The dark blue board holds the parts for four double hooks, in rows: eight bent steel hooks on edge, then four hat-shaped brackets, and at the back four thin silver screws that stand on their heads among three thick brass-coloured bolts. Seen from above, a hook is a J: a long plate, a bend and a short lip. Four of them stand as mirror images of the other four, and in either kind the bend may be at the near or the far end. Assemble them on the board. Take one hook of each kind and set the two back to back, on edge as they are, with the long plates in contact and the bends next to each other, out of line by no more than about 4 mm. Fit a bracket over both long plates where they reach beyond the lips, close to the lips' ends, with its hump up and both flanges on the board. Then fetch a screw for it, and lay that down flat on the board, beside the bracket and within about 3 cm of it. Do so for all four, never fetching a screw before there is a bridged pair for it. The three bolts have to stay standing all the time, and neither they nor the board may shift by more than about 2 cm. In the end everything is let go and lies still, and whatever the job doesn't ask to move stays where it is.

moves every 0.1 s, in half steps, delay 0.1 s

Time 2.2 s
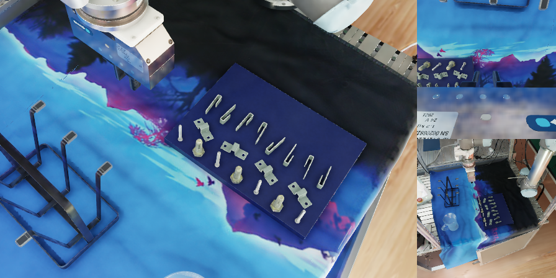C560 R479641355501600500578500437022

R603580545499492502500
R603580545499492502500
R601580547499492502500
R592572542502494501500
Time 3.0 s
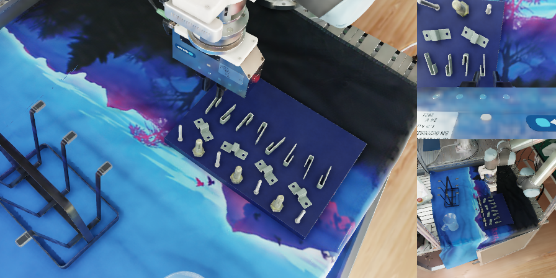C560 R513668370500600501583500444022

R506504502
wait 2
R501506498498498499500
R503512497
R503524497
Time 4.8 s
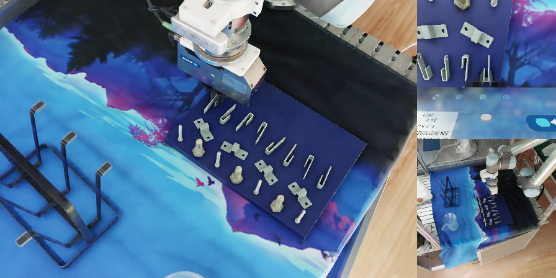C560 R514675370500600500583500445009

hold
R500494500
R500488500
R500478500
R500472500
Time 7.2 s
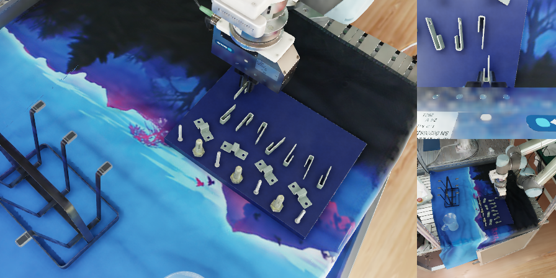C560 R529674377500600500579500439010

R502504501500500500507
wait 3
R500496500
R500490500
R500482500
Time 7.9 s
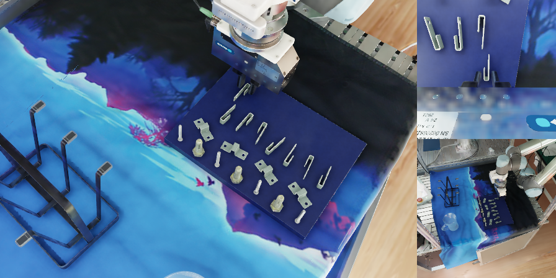C560 R529674378500600500579500439018

R498476499
R502478488
R506484477500498500500
R515492447500492500500
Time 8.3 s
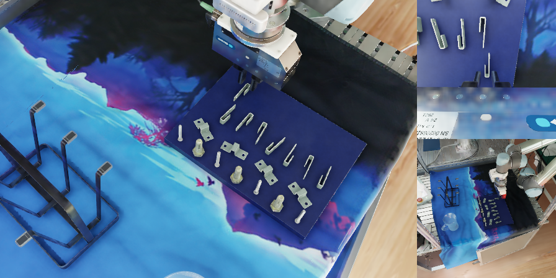C560 R529671377500600500580500439018

R519496426500488500500
R523500408500488500500
R525500409500488500500
R517500431500490500500
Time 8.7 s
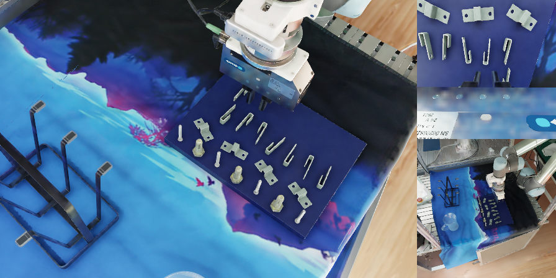C560 R533670361500600500584500445018

R511500455500494500500
R504500480
R503498490
hold
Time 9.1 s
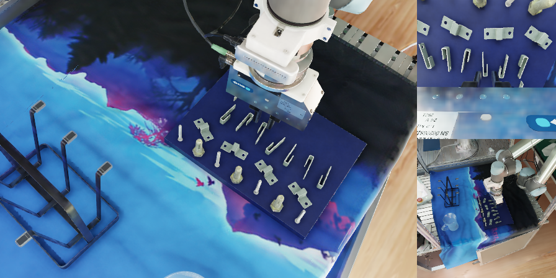C560 R535670356500600500585500448018

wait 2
R498504499
R498508499
R498516499
R502522501
R500522503
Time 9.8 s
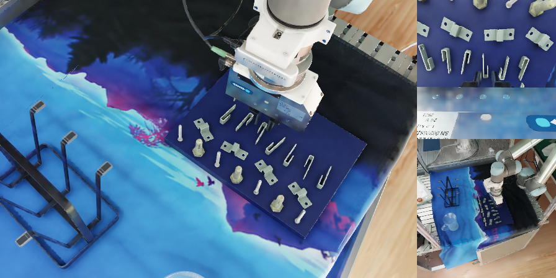C560 R535672355500600500585500448018

R500518503
R500512500
R500508500
R500504500500498500482
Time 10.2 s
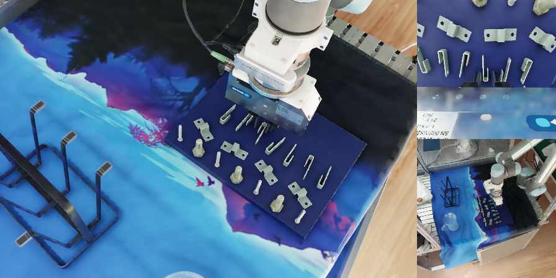C560 R535674355500600500585500448018

R500502503500498500482
R499502502500500500492
R500502500500500500492
R500502500500500500492
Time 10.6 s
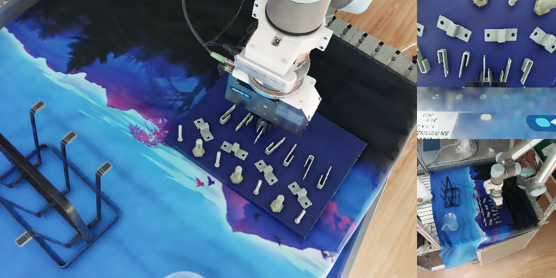C560 R535675355500600500586500448009

hold
R500494500
R500488500
R500478500
R500472500
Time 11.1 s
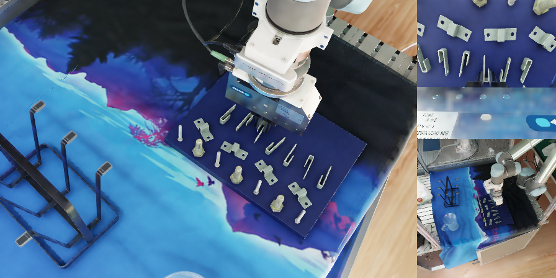C560 R535673355500600500585500448009

R495474509
R492480516500502500492
R481490539500506500492
R476498558500508500492
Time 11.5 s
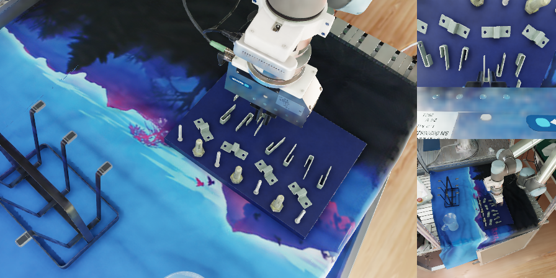C560 R534669357500600500585500447009

R466500580500508500492
R462500588500510500492
R463500586500510500492
R468500577500510500492
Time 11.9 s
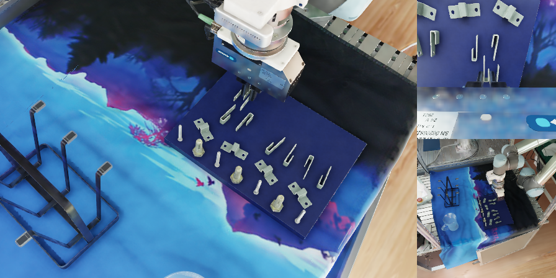C560 R527669373500600500581500441009

R478500552
R485500537
R495502516
R496500507
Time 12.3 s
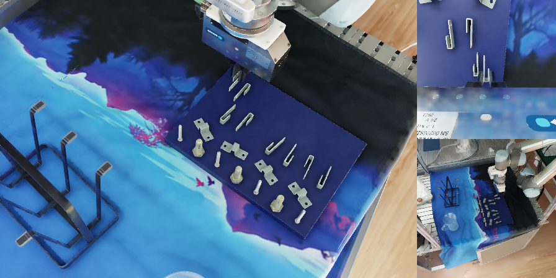C560 R524669381500600500580500439009

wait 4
R498504499500502500492
R497510497
R498518499
R500524500
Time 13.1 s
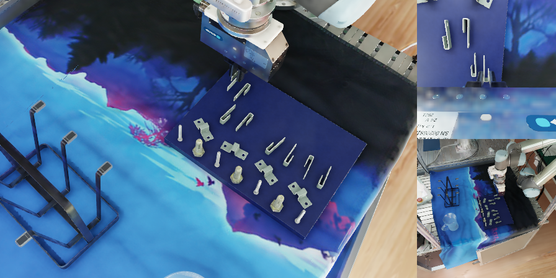C560 R524671381500600500579500439009

R502524501
R502520501
R502512501500500500514
R500508500500500500505
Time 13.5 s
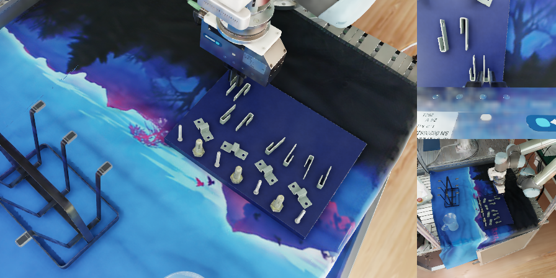C560 R524674381500600500579500439011

R500504500
hold
hold
hold
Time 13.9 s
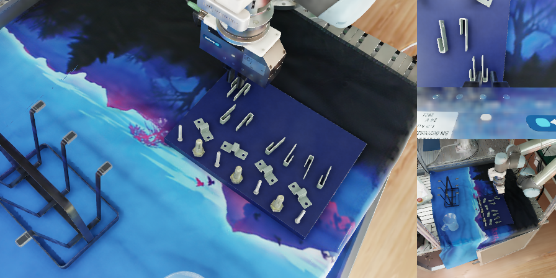C560 R524674381500600500579500439015

R502498501
R502492501
R502484501
R498478499
R504482495500500500529
R509488492500500500529
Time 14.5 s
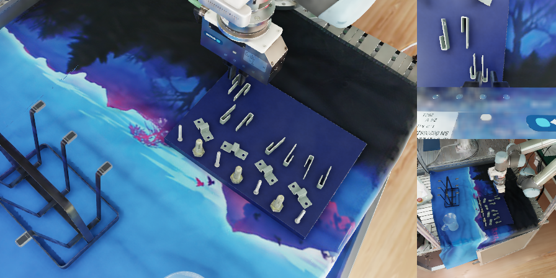C560 R524672381500600500579500439020

R512494489500500500517
R512496489
R506500492
R502504494
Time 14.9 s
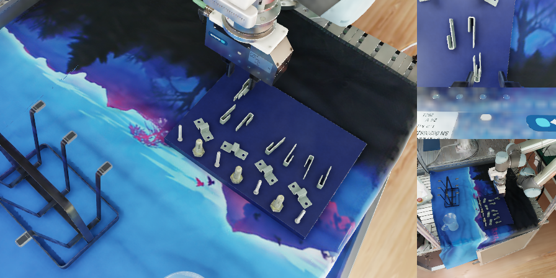C560 R526671379500600500579500439042

R498512499
R500520500
R502520501
R500518500
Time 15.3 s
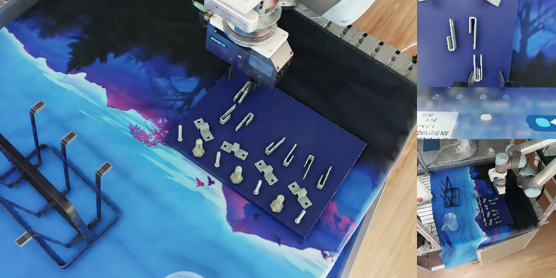C560 R526674379500600500579500439042

R500510500
R500506500
R498502499500500500470
R498500499500500500470
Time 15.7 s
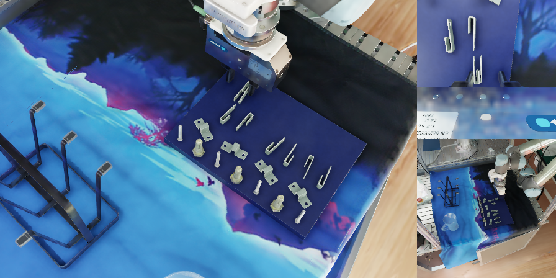C560 R526675379500600500579500439030

R500500500500500500482
hold
hold
hold
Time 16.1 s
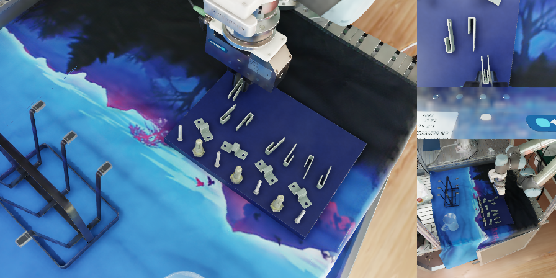C560 R526675379500600500579500439013

hold
R500500500500500500509
R500500500500500500509
R500500500500500500520
R500498500500500500516
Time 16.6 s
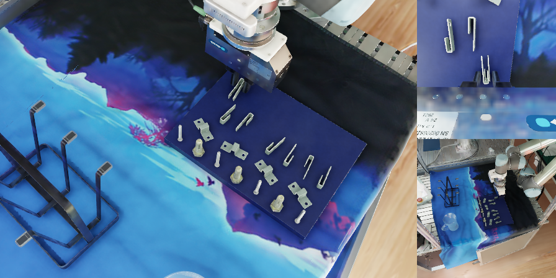C560 R526675379500600500579500439028

R500498500500500500508
hold
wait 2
R498492499
R498484499
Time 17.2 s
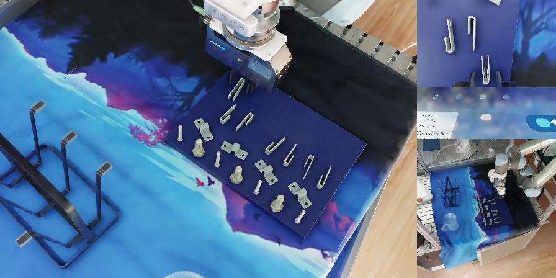C560 R526675379500600500579500439035

R500472500
R500468500
R505472504
R508480506
